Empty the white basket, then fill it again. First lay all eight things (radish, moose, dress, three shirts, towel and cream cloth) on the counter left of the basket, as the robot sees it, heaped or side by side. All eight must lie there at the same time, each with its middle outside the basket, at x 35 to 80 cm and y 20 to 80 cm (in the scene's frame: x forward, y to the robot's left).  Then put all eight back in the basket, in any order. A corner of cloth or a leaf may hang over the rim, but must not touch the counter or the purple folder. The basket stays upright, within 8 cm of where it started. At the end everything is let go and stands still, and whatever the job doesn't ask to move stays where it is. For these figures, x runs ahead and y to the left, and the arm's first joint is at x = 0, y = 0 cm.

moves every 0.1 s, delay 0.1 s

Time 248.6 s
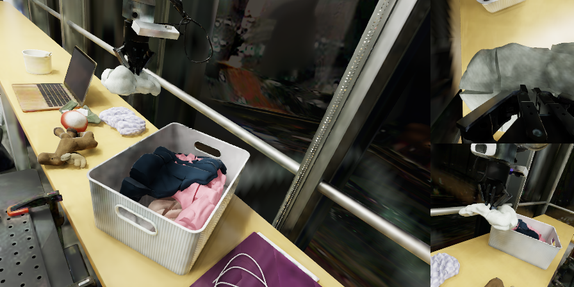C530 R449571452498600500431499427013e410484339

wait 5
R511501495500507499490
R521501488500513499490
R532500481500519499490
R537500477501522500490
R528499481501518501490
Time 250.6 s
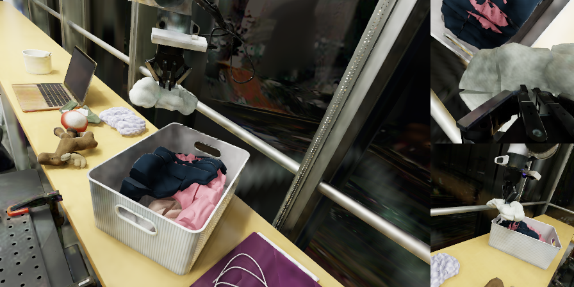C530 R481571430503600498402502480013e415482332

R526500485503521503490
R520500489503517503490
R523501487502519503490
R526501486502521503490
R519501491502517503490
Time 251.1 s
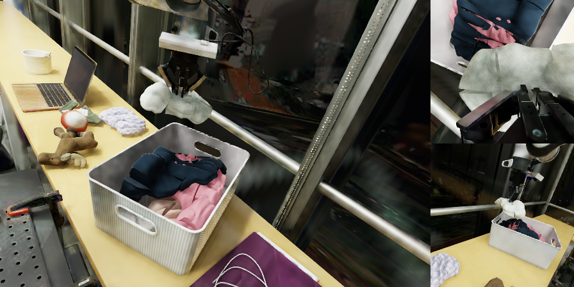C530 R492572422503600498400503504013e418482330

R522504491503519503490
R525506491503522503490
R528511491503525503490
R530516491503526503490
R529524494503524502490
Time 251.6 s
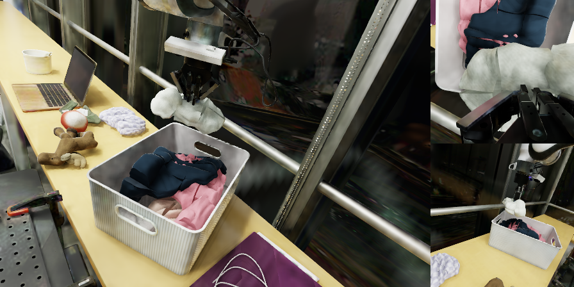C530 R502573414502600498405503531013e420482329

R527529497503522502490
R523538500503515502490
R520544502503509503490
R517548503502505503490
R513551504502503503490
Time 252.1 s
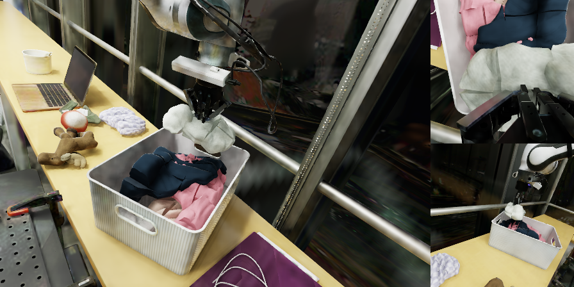C530 R510584408502600498412503547013e424487329

R509553507503502503490
R506548509503501502490
R502541509503501502490
R500534509502501503490
R499528508502501503490
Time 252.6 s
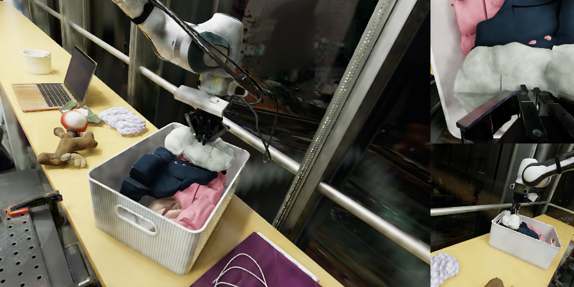C530 R513600407502600498412503548013e428493332

R499525508502501502490
R500519509503501502527
R500514508502501502527
R499511507502501502526
R499508507502501502517
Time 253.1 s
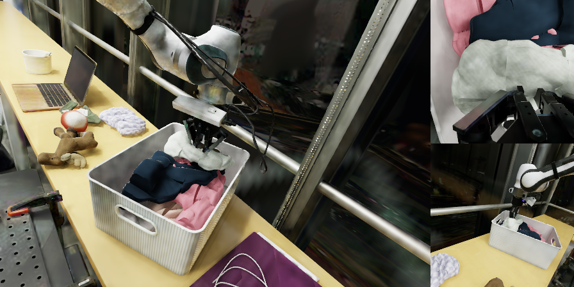C530 R513604408502600498412503548031e429495333

R499508507502501502508
R499508507502501503500
R499508507502501502500
R500506506
R502503505
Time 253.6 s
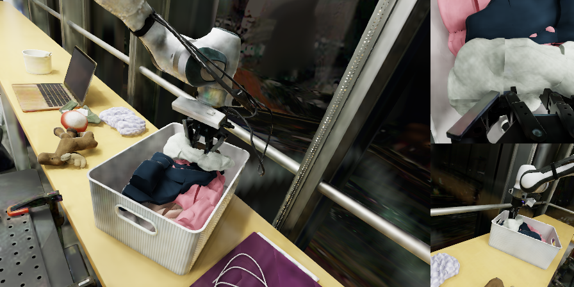C530 R512606408501600499413501549039e430496333

R502500504
R501499503
R500498502
R499490501
R499481500
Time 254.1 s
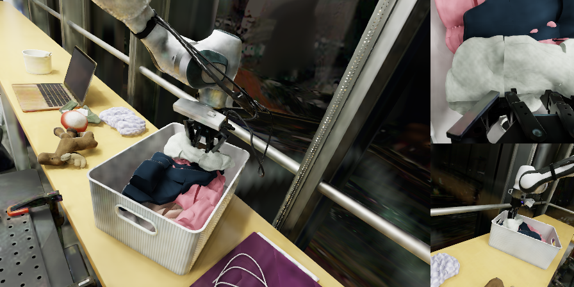C530 R513606410501600501413500549039e430496333

R498466499
R496453496
R495450494
R494452493
R493468492
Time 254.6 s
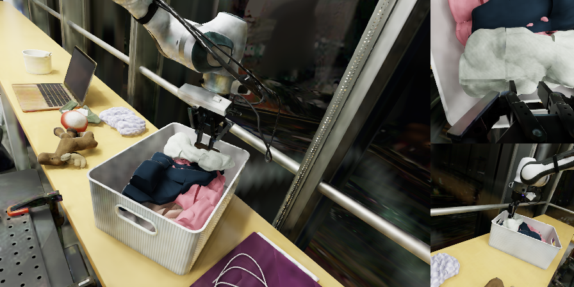C530 R515593412502600502413501549039e429494332

R492483492
R492494492
R493498492
R493498492
R493498492
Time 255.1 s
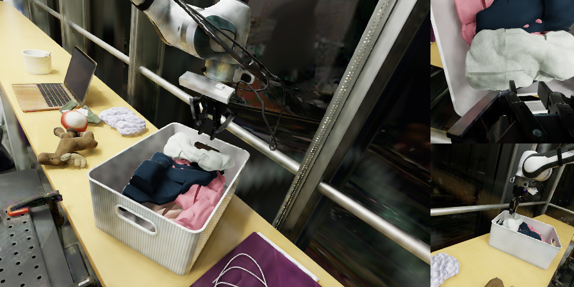C530 R514589411501600501413500549039e428492331

R494498493
R495497494
R496497495
R497497496
R498498497
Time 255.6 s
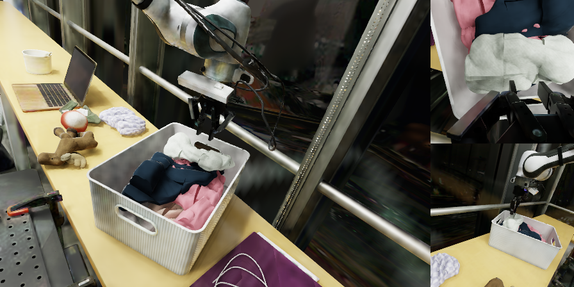C530 R513589410500600500413500549039e428491331

R499499498
hold
hold
R502501501
R502501501
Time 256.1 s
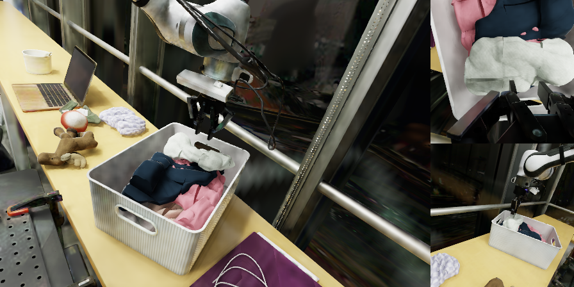C530 R512589409500600500413500549039e427490331

R502501501
R502501501
R502501501
R502501501
R502501501
R493501510500500500521
R485501518500500500521
R474500529500501500519
R467500536500502500510
R463500539500503500500
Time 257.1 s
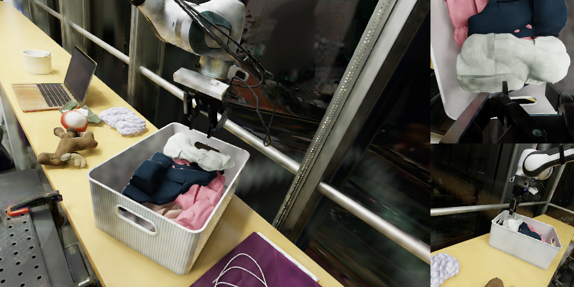C530 R507588415500600500412500548061e426490332

R474500528500503500500
R476500527500504500500
R476500527500504499500
R472500532500504499500
R478500527499504499500
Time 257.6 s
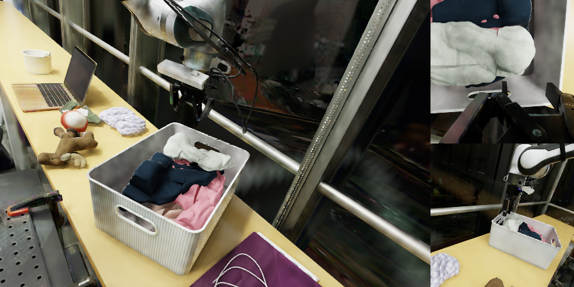C530 R496588425499600501413499548061e422490336

R477500530499504499500
R477500532499504499500
R474500536499504499500
R480501529499503499500
R478502530498503499500
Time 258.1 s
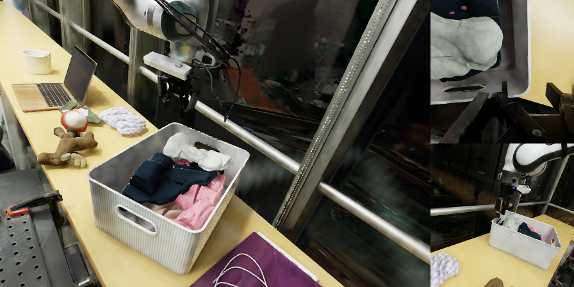C530 R485587436500600502413499550061e418491340

R477502530498504499500
R474502534498504499500
R481502528498503499500
R480502530498503499500
R479502531498504499500
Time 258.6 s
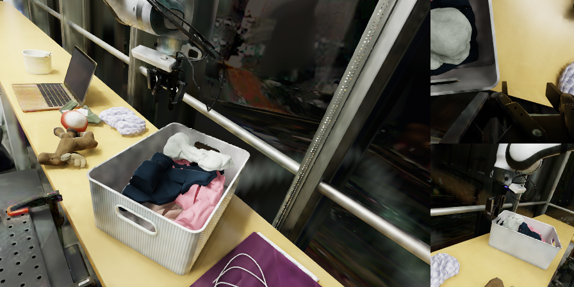C530 R475587446499600502414498551061e415494344

R475502535498504499500
R481503529498504498500
R480503530498503498500
R479503532498504498500
R475502535498504498500
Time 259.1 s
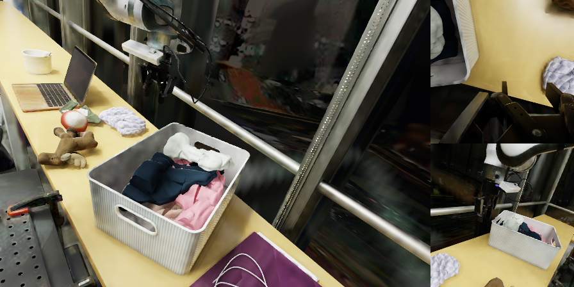C530 R465587456498600502415497552061e412499349

R482502529498504498500
R480503531499503497500
R479503532501504497500
R475503536502504496500
R481503528501504497500
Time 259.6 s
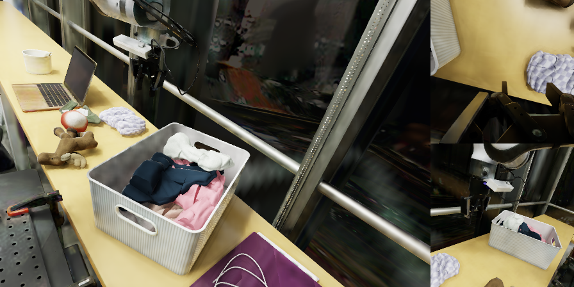C530 R455587467499600504415497553061e409505354

R479503530503504496500
R478503532504504496500
R475502536506504496500
R481502530505504496500
R480503531506504496500
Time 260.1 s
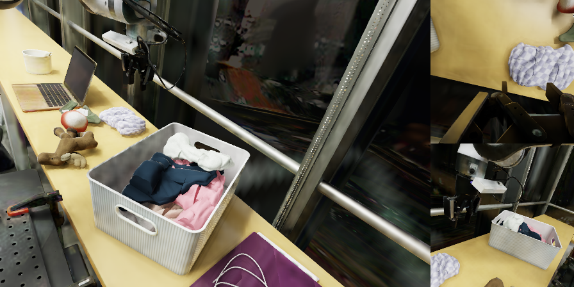C530 R444586477501600509416496554061e405508358

R481504531507504496500
R481503531507503496500
R482504528506503496500
R486503523505503497500
R489503521505503497500
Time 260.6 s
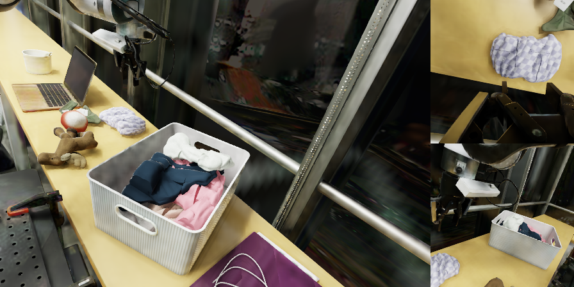C530 R437586485503599516416493554061e402510360

R492503518504503497500
R494503516504503497500
R494504515503503498500
R494504514503503498500
R494504514503503498500
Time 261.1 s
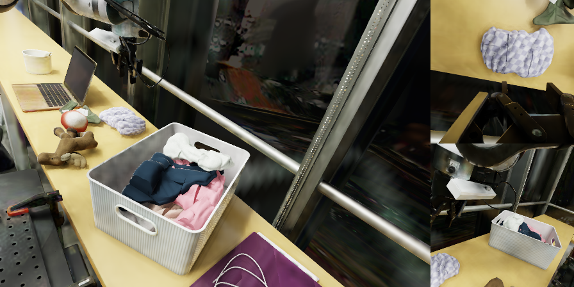C530 R434586489504598520417492555061e400511360

R494503514503503498500
R495503512502503498500
R497503510502503498500
R499503509501503498500
R500504507501502498500
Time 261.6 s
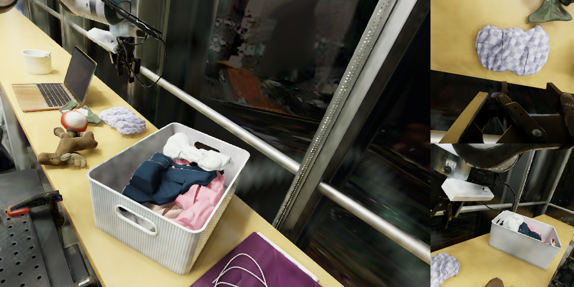C530 R432586491504597522417491555061e399511361

R500504507501502498500
R500504507501502498500
R500504506
R499503505
R500501503
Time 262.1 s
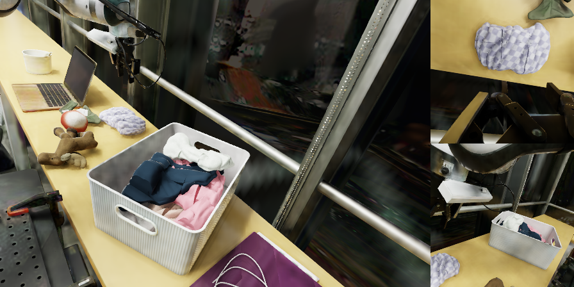C530 R432587493506597523418492556061e399513361

hold
hold
hold
hold
hold
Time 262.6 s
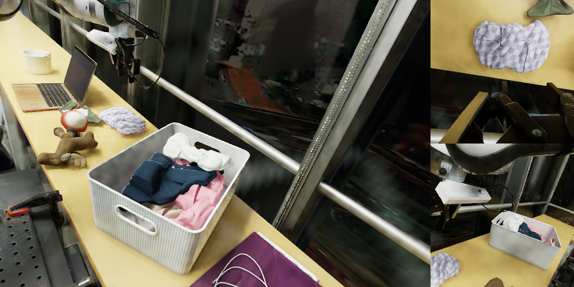C530 R432587493506597523418492557061e399515362

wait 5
R497511497498500501500
R495523495497500501500
R492536493495500501500
R489546492495500501500
R488548493495501501500
R488548494496501501500
R490547496
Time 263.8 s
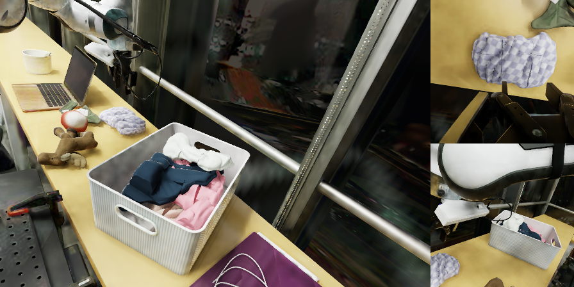C530 R429602490504599517418494557061e399519363

R492547498499501500500
R494548499
R496547499
R498544501
R500531502
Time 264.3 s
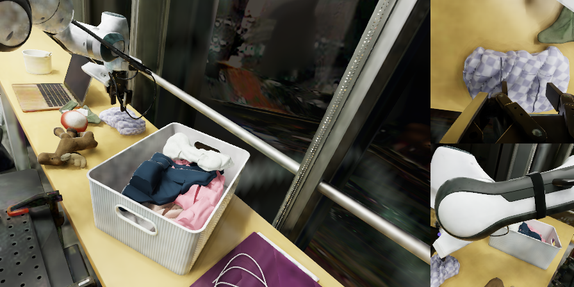C530 R426620488503599515418494558061e399527365

R501525503502500498500
R501520505503500498500
R501517505503500498500
R501516504
R501515503
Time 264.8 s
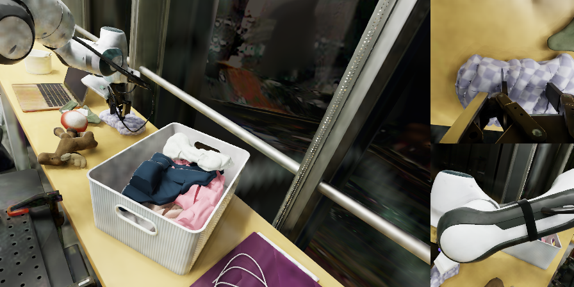C530 R426629489503599517418493557061e399531365

R501513503
R502509503
R502508504502500498500
R502508505503500498500
R502509504502500498500
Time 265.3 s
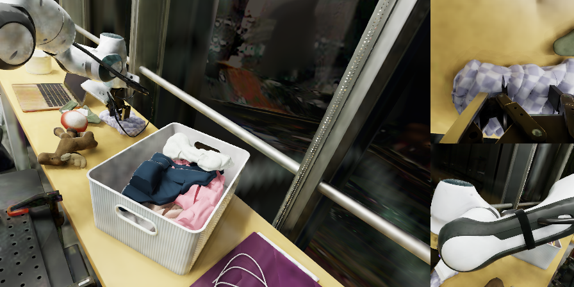C530 R426633489503598518418492557061e399534365

R502510502
R502508502
R502505503
R502502504502500498460
R502501504502500498460
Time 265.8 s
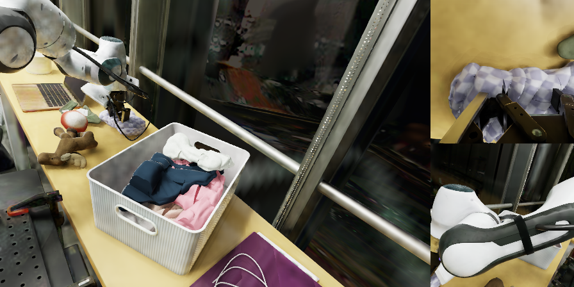C530 R426635489503598518418492557058e399535366

R502501503501500498460
R502502501501500498460
R502502501501501499462
R501501501500501499471
R501501500500500499480
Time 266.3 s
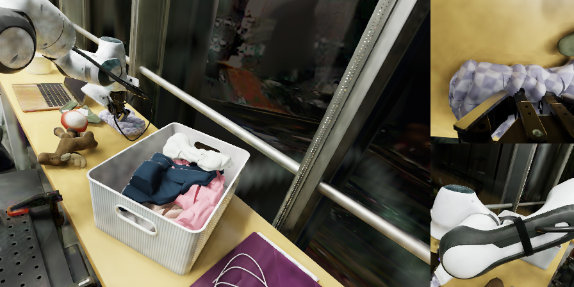C530 R426635489504598519418492557016e399535366

R500500500500500499485
R500500500500500500485
R500500500500500500486
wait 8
R500490500499500501490
R500481500
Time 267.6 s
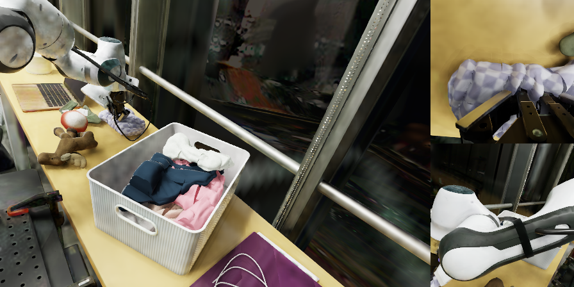C530 R426635489505598519418493557015e398534366

R500462498497500501490
R501444496495500502490
R505428487492500502490
R509419480490500503490
R516421468488500504490
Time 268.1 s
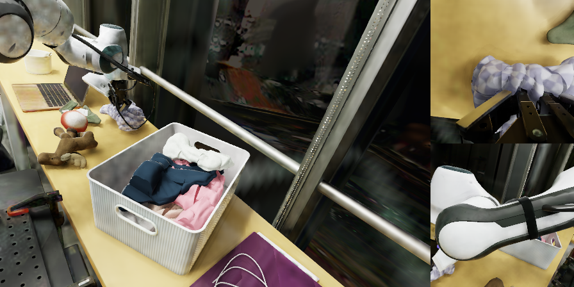C530 R428620489505599515419495558015e399528365

R522425460486500504490
R525432453487499505490
R526436451489498505490
R525438450493497505490
R523439447495497504490
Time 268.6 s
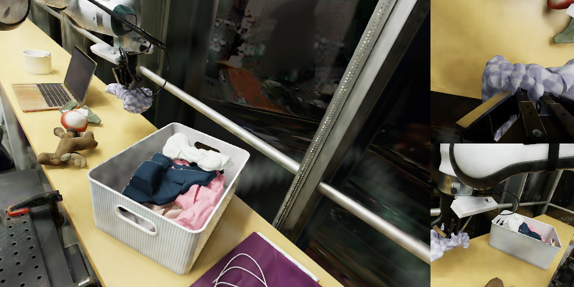C530 R440595477504600503420501560015e402513360

R520438444496497504490
R517437440496497505490
R511444445497497505490
R507453450497497505490
R499470463498497504490
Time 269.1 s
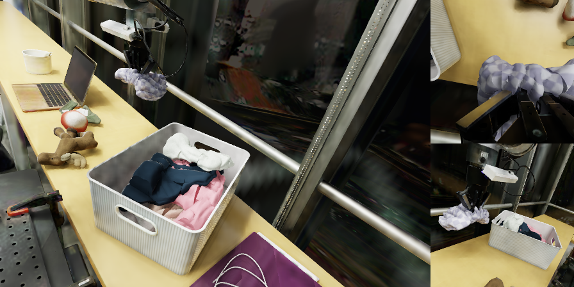C530 R452574463504600502420502560015e405497351

R492485474498497504490
R488494482498497504490
R488498487498497504490
R489497490499497504490
R490495492500497503490
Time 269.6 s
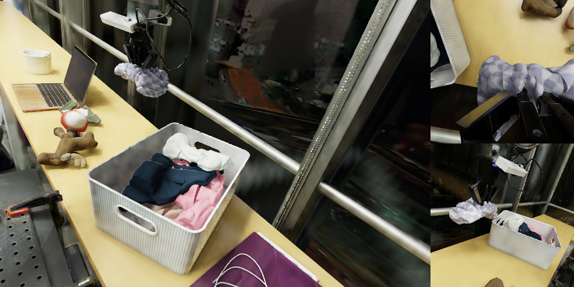C530 R452572458503600500420502560015e405490347

R492493493500497503490
R495493495
R497495496
R499499497
hold
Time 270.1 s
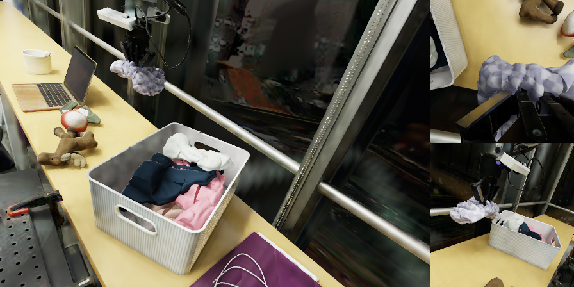C530 R449570456500600500418500558015e405488346

R501502500
R501502502
R500501502
R500501503
R500501503
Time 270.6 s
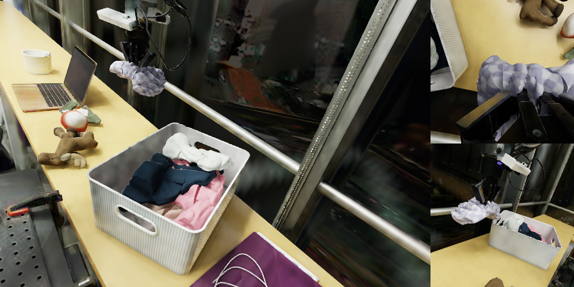C530 R449570456500600500418500558015e405487345

R501501503
R502501502
R502501502
R505501491
R509501480500499500490
R513501466
R514499455500498499490
R514496449501497499490
R511494445502497499490
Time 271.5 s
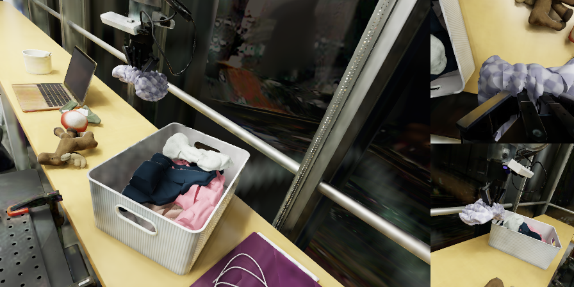C530 R455571447499600498418500557015e406483340

R510494444502497499490
R509496443502497499490
R504497456502497499490
R505498456502497499490
R506498455502497499490
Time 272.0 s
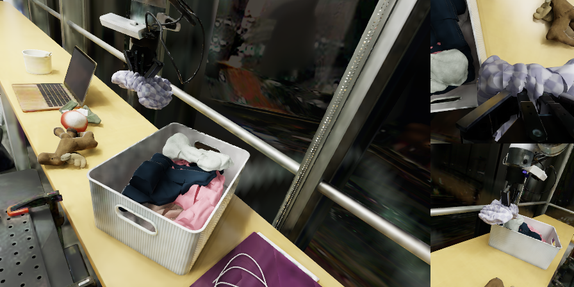C530 R459570431499600498415500553015e404474330

R510498451502498499490
R508497460
R509497459503498499490
R509497457503498499490
R511497452503497499490
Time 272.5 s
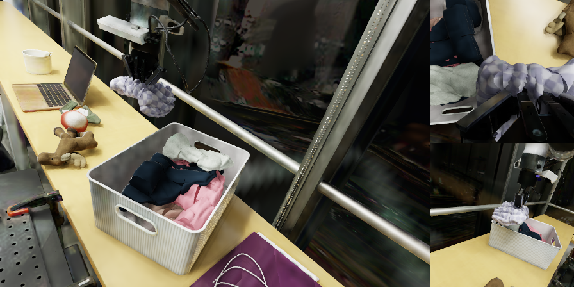C530 R463571417499600498414500551015e402468322

R508497461502498498490
R509496460502498498490
R509496458503498498490
R511497453503497498490
R508497462503498499490
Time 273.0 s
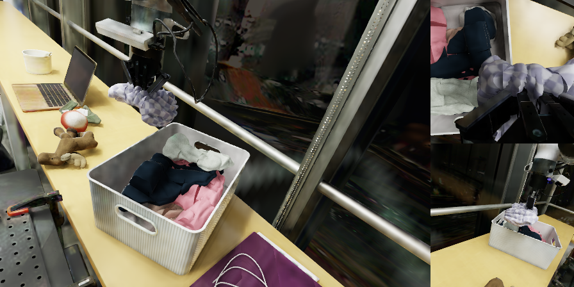C530 R468571403499600498412500548015e400464314

R509497460503498499490
R509496459503498498490
R511497454503498498490
R508497463503498498490
R509498462503498498490
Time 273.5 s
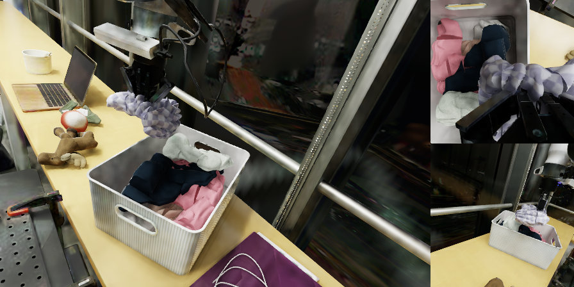C530 R472571388499600498411500546015e397462308

R509500460503498498490
R511502455503497498490
R508501464503498498490
R508507465503498498490
R508513465503497498490
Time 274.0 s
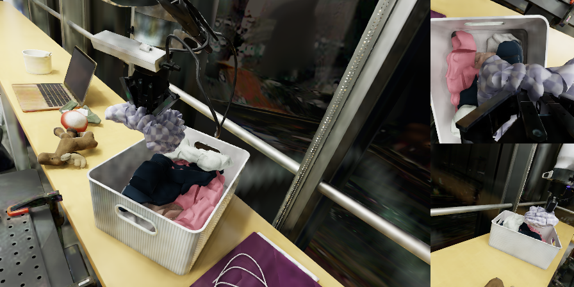C530 R476572375499600498410500544015e396460302

R509519461503496498490
R507515469503497498490
R506520474503499498490
R505526478503499498490
R505534478503500498490
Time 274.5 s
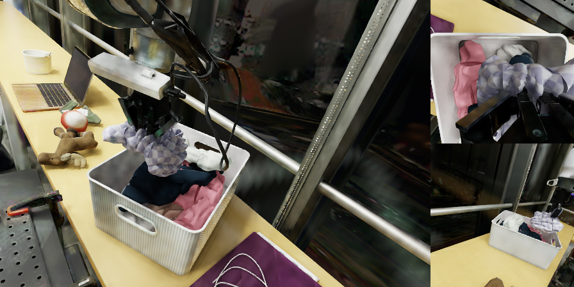C530 R479580364499600498409500541014e396460301

R504527483
R504533488
R505537493
R504544495
R504535496
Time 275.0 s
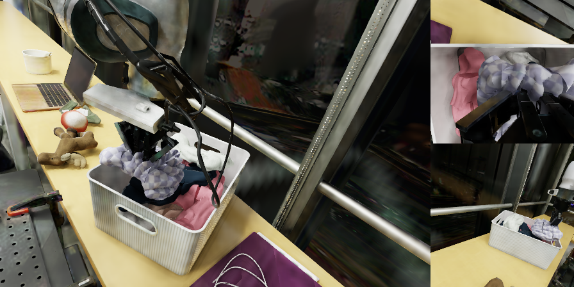C530 R479593360499600499409499541014e400461303

R504537497
R505539498
R504535498
R504531498
R502528497
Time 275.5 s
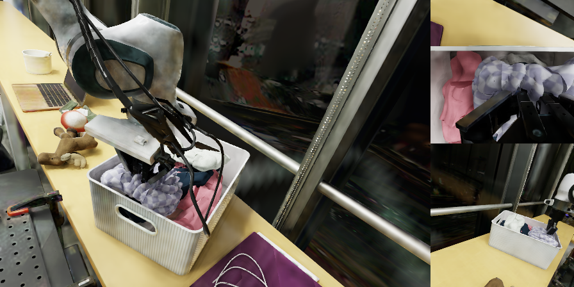C530 R480606360499600500409500541014e406464308

R502525497
R501524497
R501523498
R501522499
R501515499501499499526
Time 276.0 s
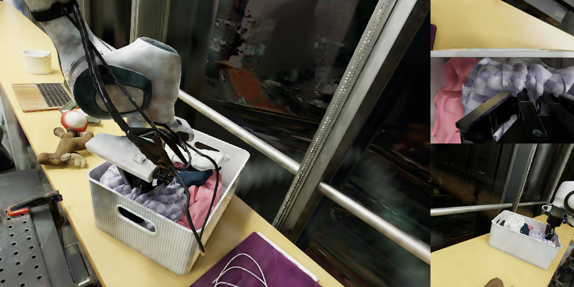C530 R480614359499600499409499541014e410467312

R501509500501499499526
R501505501501499499526
R502502501502500499517
R503501502502500498507
R503501502
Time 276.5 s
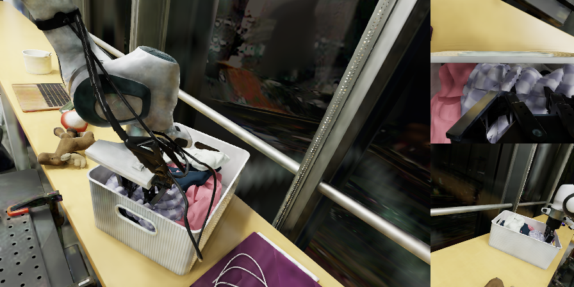C530 R480616359499600499409499541041e411468313

R502501501
hold
hold
hold
hold
